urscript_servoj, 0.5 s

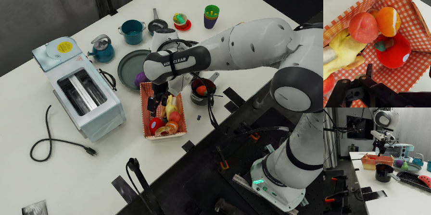R joints 7 12 6 -125 26 123 -23, 471 190 129, -27 34 -90, -26 87 41, 85. Camera 113 469 1059, 35 -29 -89, -65 -76 -1
servoj([0.1184, 0.2152, 0.1019, -2.1742, 0.4566, 2.1397, -0.4015])
rq_move(9)

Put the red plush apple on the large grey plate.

servoj([0.1411, 0.3169, 0.1420, -2.2146, 0.5059, 2.2861, -0.4318])
rq_move(3)
